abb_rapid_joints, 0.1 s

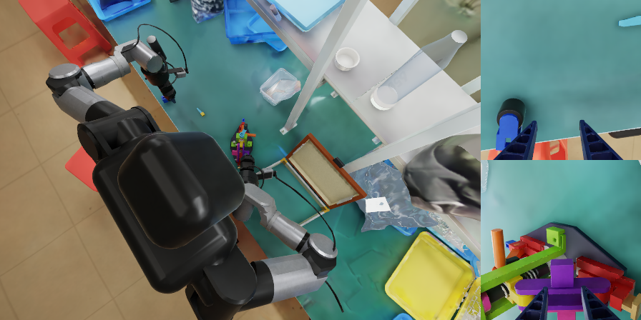R joints -61 -39 97 -124 4 56 78, 273 67 87, 49 52 -70, -45 -54 -71, 30. L joints 28 66 16 -97 78 71 104, 163 510 65, 7 -11 -99, -6 -99 11, 39. Camera 118 -109 1044, 13 19 -97, 81 -58 0
T_ROB_R: MoveAbsJ [-60.5,-39.3,96.8,-123.6,3.6,56.4,77.5], vmax, fine, tool0;
T_ROB_R: g_MoveTo 30.0;
T_ROB_L: MoveAbsJ [28.2,66.5,15.8,-97.5,77.7,70.6,104.5], vmax, fine, tool0;
T_ROB_L: g_MoveTo 38.6;

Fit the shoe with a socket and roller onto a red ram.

T_ROB_R: g_MoveTo 29.6;
T_ROB_L: MoveAbsJ [29.1,66.1,17.9,-96.0,74.4,72.8,111.2], vmax, fine, tool0;
T_ROB_L: g_MoveTo 39.2;
